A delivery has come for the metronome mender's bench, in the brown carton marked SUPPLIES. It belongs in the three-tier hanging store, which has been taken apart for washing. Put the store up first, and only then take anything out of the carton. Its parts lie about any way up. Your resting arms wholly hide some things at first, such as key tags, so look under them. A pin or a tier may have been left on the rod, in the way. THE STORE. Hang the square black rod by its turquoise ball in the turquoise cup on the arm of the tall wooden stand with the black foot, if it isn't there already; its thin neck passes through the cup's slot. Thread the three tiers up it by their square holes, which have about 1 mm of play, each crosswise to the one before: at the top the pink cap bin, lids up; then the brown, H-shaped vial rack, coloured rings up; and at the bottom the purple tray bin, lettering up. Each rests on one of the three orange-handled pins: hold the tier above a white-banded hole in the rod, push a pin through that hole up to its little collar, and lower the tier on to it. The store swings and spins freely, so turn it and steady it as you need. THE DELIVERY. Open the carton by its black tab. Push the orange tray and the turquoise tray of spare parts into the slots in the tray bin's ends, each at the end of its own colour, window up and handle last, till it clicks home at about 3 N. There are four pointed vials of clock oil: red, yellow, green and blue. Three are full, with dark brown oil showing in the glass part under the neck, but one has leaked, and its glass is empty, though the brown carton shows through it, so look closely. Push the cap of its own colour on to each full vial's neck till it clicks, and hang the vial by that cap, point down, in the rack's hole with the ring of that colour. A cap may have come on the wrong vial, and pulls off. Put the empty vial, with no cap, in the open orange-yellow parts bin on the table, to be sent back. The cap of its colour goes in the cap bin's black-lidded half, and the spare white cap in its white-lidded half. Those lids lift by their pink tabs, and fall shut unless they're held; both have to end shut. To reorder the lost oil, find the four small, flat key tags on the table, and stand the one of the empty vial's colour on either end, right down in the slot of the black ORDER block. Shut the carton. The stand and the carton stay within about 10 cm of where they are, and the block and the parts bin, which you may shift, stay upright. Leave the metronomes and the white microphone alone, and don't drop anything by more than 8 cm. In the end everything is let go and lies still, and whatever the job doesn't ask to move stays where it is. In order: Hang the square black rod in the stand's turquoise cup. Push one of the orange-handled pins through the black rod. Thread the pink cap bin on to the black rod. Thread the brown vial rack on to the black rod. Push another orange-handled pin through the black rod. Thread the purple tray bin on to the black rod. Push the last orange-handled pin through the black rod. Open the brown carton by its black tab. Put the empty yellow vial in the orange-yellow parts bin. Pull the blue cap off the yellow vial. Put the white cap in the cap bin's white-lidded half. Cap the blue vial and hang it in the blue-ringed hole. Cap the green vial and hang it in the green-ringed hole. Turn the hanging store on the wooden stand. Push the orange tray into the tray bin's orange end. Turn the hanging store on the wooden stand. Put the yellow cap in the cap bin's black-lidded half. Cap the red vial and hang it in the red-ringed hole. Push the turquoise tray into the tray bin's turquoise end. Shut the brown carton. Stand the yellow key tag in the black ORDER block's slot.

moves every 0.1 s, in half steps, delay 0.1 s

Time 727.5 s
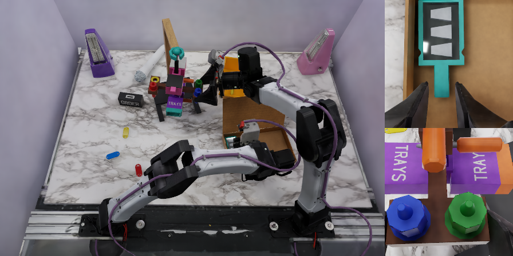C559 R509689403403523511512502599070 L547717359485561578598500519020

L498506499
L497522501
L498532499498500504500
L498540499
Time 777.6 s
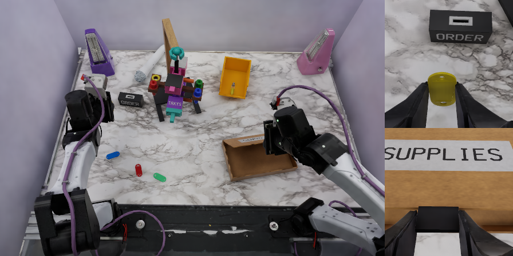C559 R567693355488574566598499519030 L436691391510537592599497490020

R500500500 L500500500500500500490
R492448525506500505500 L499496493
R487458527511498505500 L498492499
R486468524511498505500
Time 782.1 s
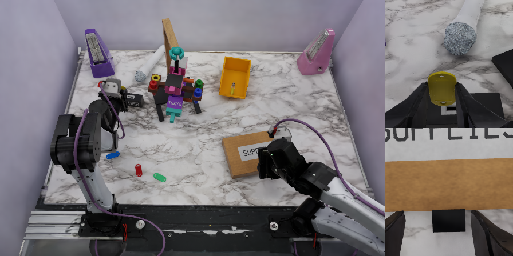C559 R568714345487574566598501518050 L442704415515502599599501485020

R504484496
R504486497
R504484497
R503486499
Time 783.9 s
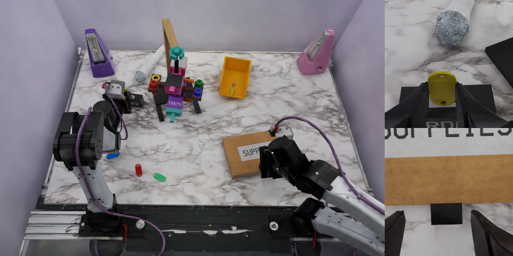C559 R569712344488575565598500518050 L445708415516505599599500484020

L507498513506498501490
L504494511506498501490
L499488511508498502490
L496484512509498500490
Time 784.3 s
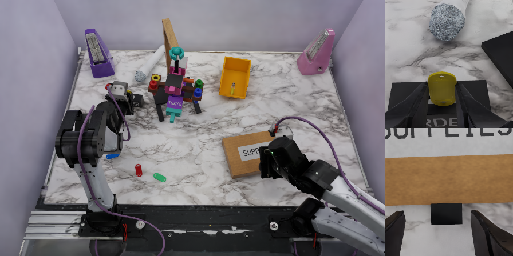C559 R569712344488575565598500518050 L446710415516506599599500484020

L496484512509498500490
L496486512508500502490
L497486510508500502490
L497488510506500501490
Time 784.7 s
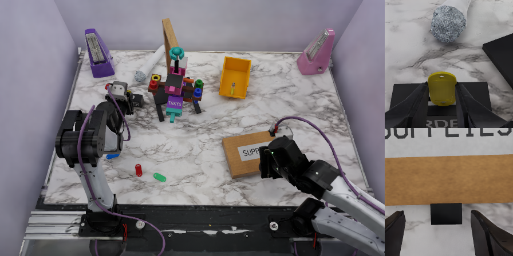C559 R569712344488575565598500518050 L446710416515505599599500485020

L497486510506500501490
L498486508
L497492505
hold
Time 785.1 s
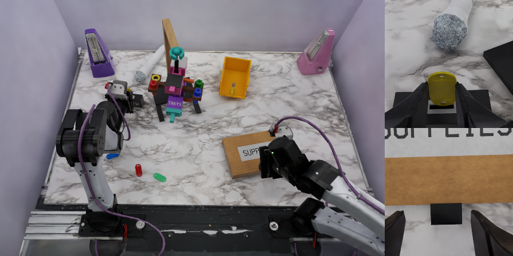C559 R569712344488575565598500518050 L446708417515502599599501485020

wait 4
L500504500
L498506499
L498506499
L498504499
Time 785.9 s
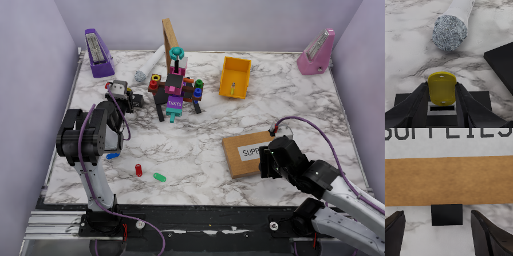C559 R569712344488574566598500518050 L446708417515503599599501485020

hold
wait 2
L498506499
L498512499
L498518499
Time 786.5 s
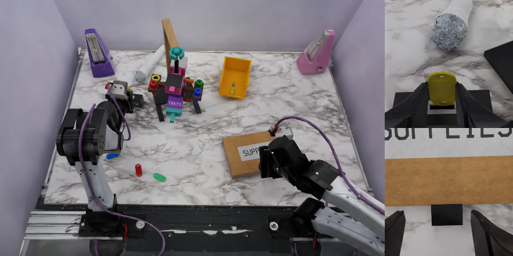C559 R569712344488574566598500518050 L446709417515503599599501485020

L498520499
L498516499
L499520497
L499518497
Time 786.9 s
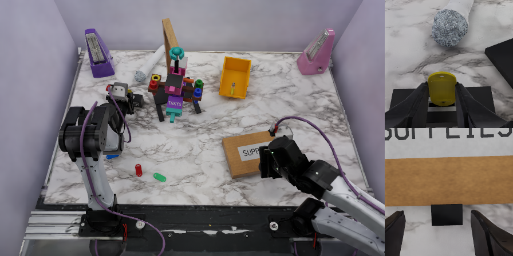C559 R569712344488574566598500518050 L446711417515502599599501485020

L499514497
L499508497
L499506497
L499506497
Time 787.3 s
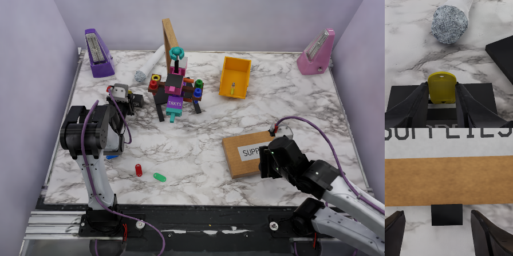C559 R569712344488574566598500518050 L446712417515502599599501485020

L499506497
L499506497
L499506497
L499506497
L499506497
L499506497
L499506497
L499504497
L499504497
L499504497
L499504497
L499504497
L499504497
L499504497
L499504497
L499504497
L501504498
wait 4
L501506498
L500512500
L500516500
L500520500
L500510500
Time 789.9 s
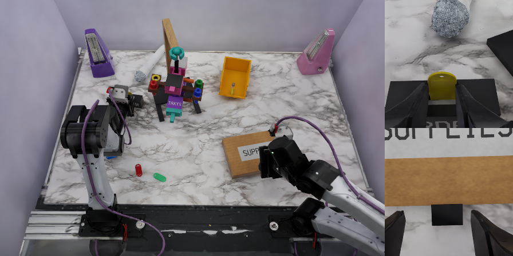C559 R569712344488574566598500518050 L446715417515503599599501485020

hold
hold
hold
R500476500 L499502502502500501521
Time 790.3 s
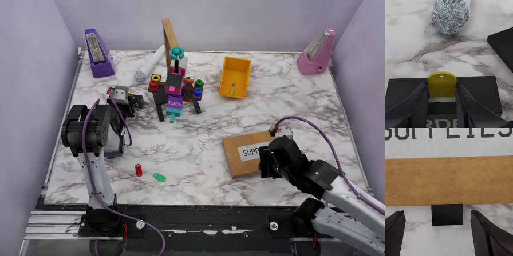C559 R569712344488574566598500518050 L446715417515503599599501485020

R500452500 L499500502502500501521
R501454498 L499500502502500501518
R505478494 L502494501
R513510487491500491500 L504494502
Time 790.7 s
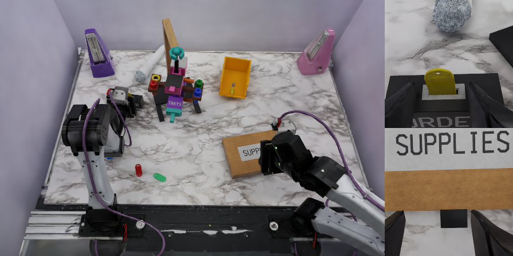C559 R567703346485571569598503518050 L445716417515503599599501485039

R515520483489500490500 L500478491500500500500
R513518487491500491500 L500468482
R510514489493500492500 L499458475
R509512491494500495500 L498458481
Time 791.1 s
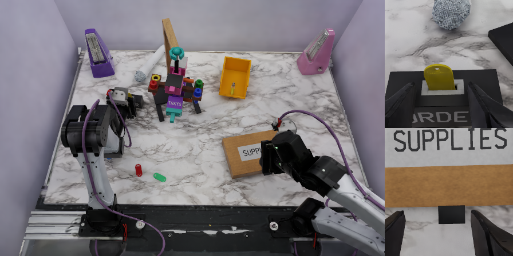C559 R568704345486572568598502518050 L445716415515505599599501485039

R505508494 L496456489
R504504497 L497462492
L496468489
L498464490
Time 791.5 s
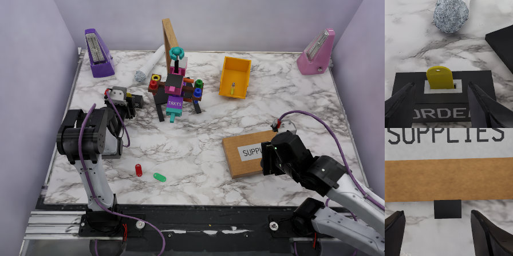C559 R569705344487574566598500518050 L445712413515504599599501485039

L498462490
L498466490
L498466490503500499500
L496472494
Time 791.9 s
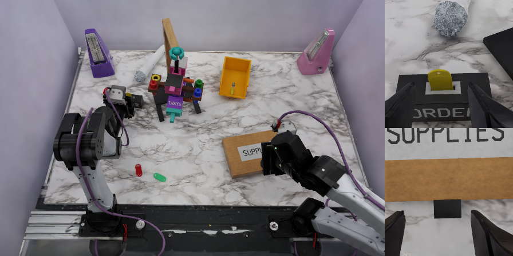C559 R569705344488574566598500518050 L445709411515504599599501485039

L497478496
L499482497
L499484497
L501482498
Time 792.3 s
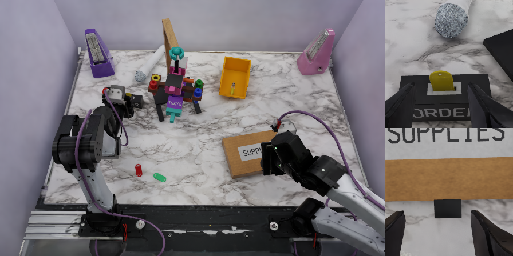C559 R569705344487574566598500518050 L445708411515504599599501485039

L501480498
L500482500
L500486500
hold
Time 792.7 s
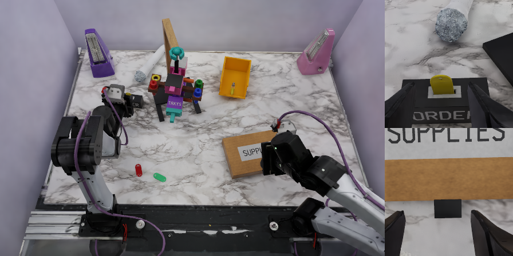C559 R569705344487574566598500519050 L445706411515503599599502485039

hold
hold
hold
hold
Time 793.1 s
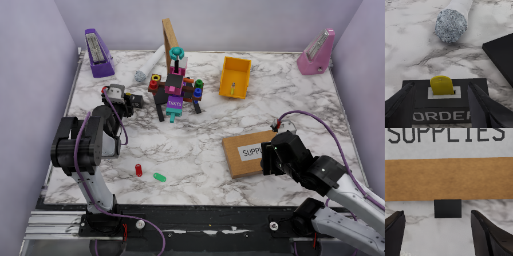C559 R569705344487574566598500519050 L445706411515503599599502485039

hold
hold
hold
hold
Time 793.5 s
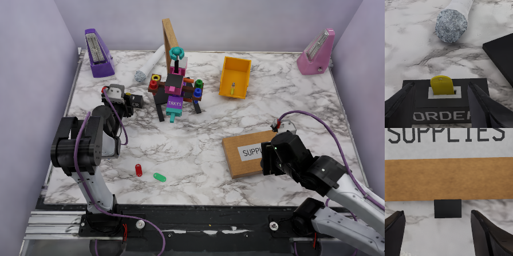C559 R569705344487574566598500519050 L445706411515503599599502485039

hold
hold
hold
hold
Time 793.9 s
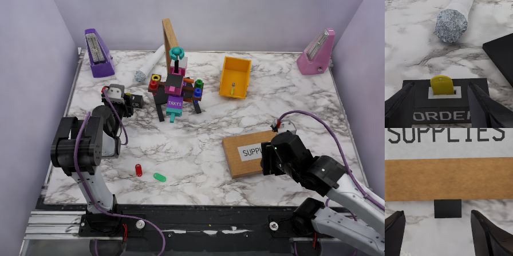C559 R569705344487574566598500519050 L445706411515503599599502485039

hold
hold
hold
hold
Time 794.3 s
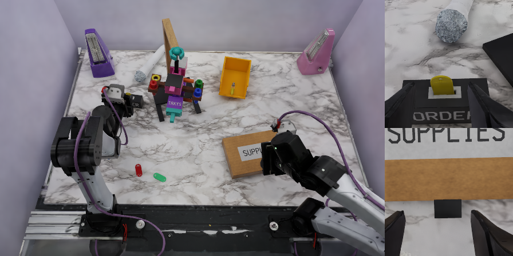C559 R568705344487574566598500519050 L445706411515503599599502485039

done
